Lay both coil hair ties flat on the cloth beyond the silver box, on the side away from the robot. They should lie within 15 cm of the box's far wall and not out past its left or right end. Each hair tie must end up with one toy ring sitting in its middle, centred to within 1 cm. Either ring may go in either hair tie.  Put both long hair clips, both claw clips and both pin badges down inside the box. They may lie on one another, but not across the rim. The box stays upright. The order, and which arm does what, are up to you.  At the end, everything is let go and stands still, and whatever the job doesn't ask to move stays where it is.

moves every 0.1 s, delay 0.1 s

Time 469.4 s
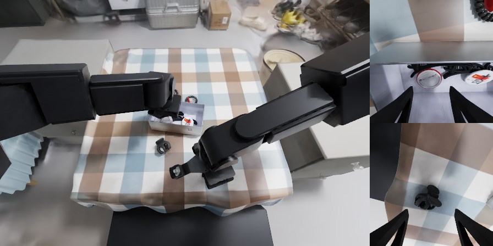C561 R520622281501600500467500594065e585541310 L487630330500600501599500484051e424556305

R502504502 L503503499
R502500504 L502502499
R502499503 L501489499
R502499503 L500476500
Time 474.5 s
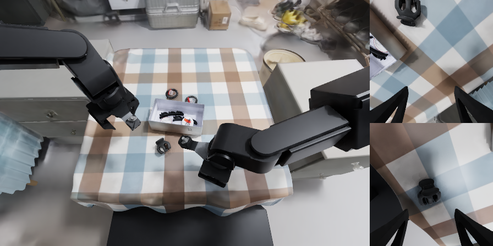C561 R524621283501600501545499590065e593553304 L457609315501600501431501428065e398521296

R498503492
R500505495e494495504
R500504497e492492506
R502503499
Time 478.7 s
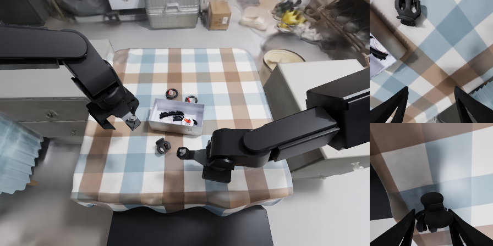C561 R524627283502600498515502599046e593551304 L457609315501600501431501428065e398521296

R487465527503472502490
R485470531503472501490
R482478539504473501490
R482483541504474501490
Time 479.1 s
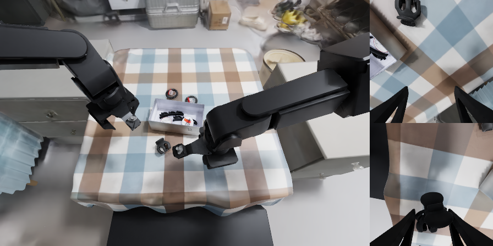C561 R522616290501600497474503596046e590535310 L457609315501600501431501428065e398521296

R483489543504475500490
R482492543504474500490
R483494544504474500490e473484508
R484493543503474500490e474489506
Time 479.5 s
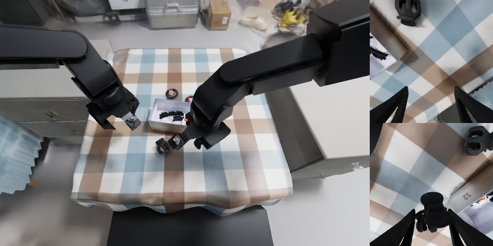C561 R517614302500600496438503578046e581526314 L457609315501600501431501428065e398521296

R480492542503475501490
R478492541504474501490
R477489540503474501490
R478489539502475501490
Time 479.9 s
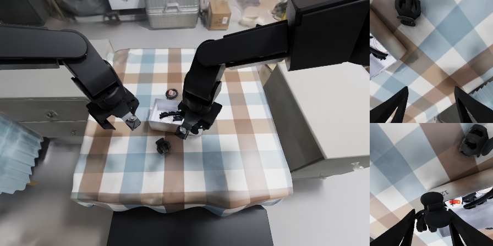C561 R513615316502600498412502547046e572525316 L457609315501600501431501428065e398521296

R478491532501478502490
R478494521499480502490
R486500509500487501490
R495501506503495498490
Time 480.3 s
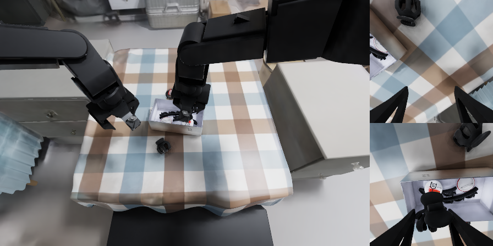C561 R507615328500600498402501519046e565525316 L457609315501600501431501428065e398521296

R496502503e491493500
R496503502e492494500
R496498500
R493493502
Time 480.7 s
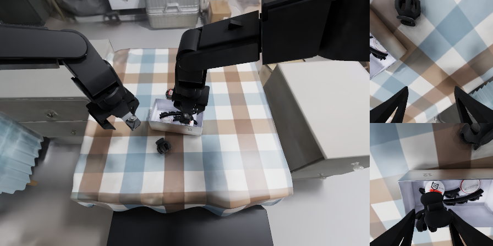C561 R508618328501600498402502518046e562524317 L457609315501600501431501428065e398521296

R494493502
R494493502
R494493502
R494493502
R495493502
R497495502
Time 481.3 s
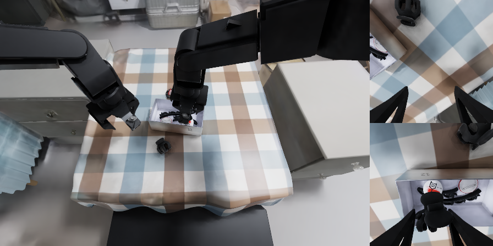C561 R507617329501600499401501517046e561523317 L457609315501600501431501428065e398521296

R499497500
R499498499
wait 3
R499508500499503501490
R498518501499505501490
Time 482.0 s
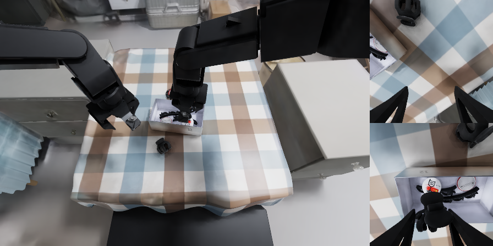C561 R506617329501600500401501517046e560523317 L457609315501600501431501428065e398521296

R498526500499507500490
R498532495498508500490
R498526494497505501490
R500520497498503501490
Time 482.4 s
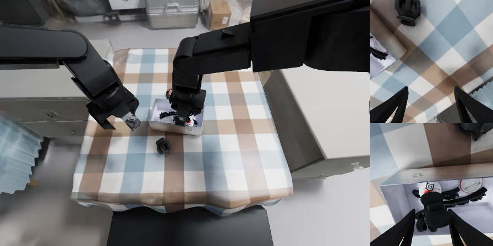C561 R506624330501600500403501524046e559529316 L457609315501600501431501428065e398521296

R501514499
R501513497
R501510496499500499514
R502508496499500499511
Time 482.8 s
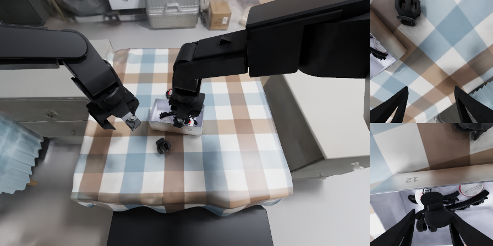C561 R505627330499600500403499526046e559532316 L457609315501600501431501428065e398521296

R502507497499500499509
R502507497
R502507497
R502506497
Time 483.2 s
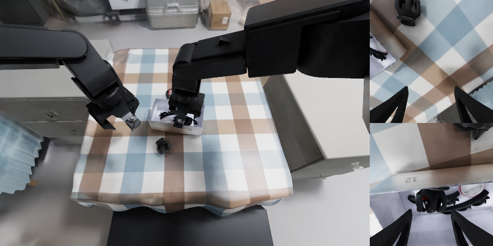C561 R505627330500600500403500525055e558532316 L457609315501600501431501428065e398521296

R502494497499504500500
R501480498499507500500
R500466499499509502500
R506461504501510501500
